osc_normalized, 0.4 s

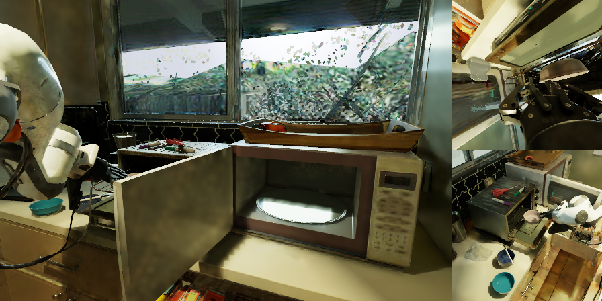R 595 56 172, 80 -28 -53, 45 86 23, 38. Camera 32 -610 437, 86 48 -18, 49 -87 -1

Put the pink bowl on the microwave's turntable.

[0.005, 0.001, 0.005, -0.010, -0.007, 0.000, 0.13]
